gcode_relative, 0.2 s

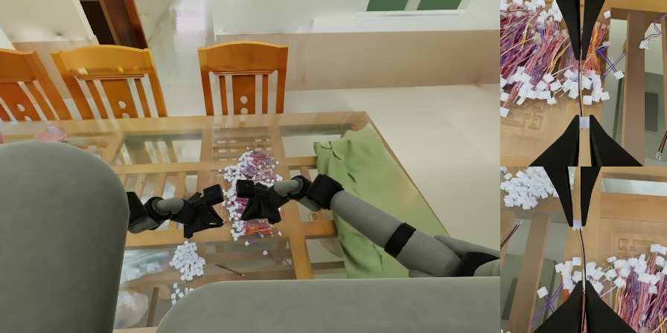R 431 67 63, -9 70 -71, 99 13 0, 2. L 415 139 64, 14 -69 -71, -98 -18 -1, 8. Base. Camera 63 58 654, 69 -1 -73, -2 -100 0

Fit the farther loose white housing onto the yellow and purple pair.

T1 G91 G1 X0.0 Y0.0 Z0.0 A0.0 B0.0 C0.0 S0.0
T2 G91 G1 X-2.3 Y-10.7 Z1.9 A-1.0 B0.0 C-0.6 S32.5
